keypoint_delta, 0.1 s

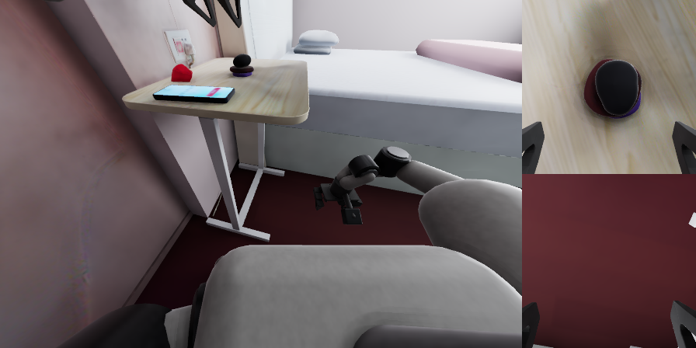R 249 457 280, 2 100 -2, -100 2 1, 89. L -91 -7 530, 33 82 47, 81 1 -59, 88. Base. Camera 114, 0 72 70, 100 0 0

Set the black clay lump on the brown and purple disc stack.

R500500500505500500496500500 L503486494504500498497498505
